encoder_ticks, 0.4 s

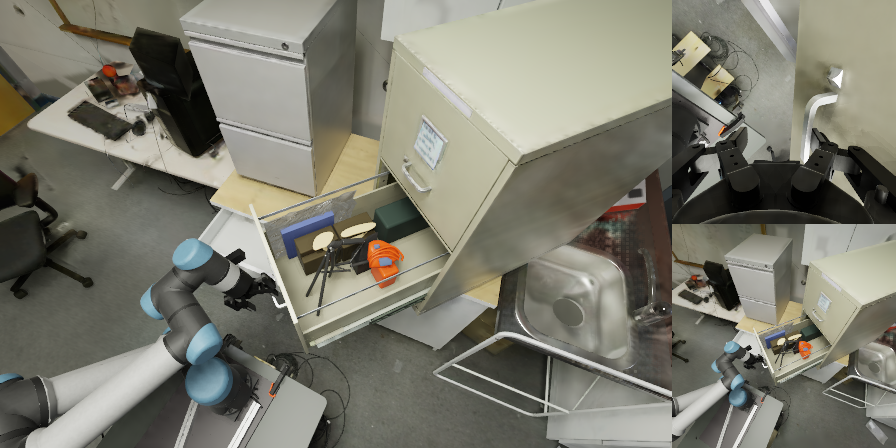R joints -202 -138 133 -102 -109 -73, 243 -41 212, 13 -40 -91, 72 -59 37, 70. Camera 43 -382 1114, 49 25 -83, 44 -90 -1
-252,482,3565,882,807,1221,70

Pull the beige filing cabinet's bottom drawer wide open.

-194,442,3569,946,785,1279,70
